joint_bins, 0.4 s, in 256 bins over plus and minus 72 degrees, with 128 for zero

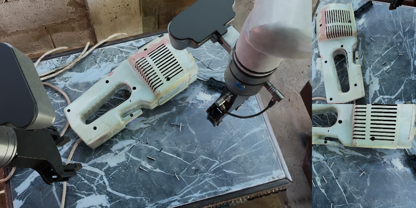R joints 75 66 -116 -85 -86 -105 216, 341 -161 112, 4 1 -100, 42 -91 0, 38. L joints -63 -68 90 93 81 106 -164, 322 102 164, 8 -40 -91, -98 -20 1, 41. Camera 119 21 790, 36 -10 -93, -26 -96 0

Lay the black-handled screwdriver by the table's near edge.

127 133 125 149 120 131 88 154 128 128 128 128 128 128 128 163
